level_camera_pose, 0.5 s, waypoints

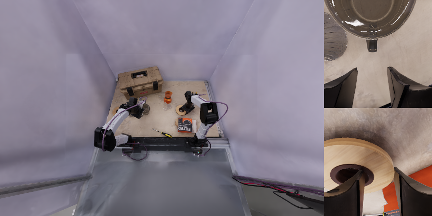R 245 936 466, 6 100 3, 64 -2 -77, 42. L -212 865 394, 21 92 33, 86 -1 -52, 45. Camera 961, 1 88 48, 100 -1 0
R561734366506600503564498423042 L447716349521592533586499448045

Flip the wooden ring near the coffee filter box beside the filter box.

R562725368504600505564502424000 L448713349524591534587496450077
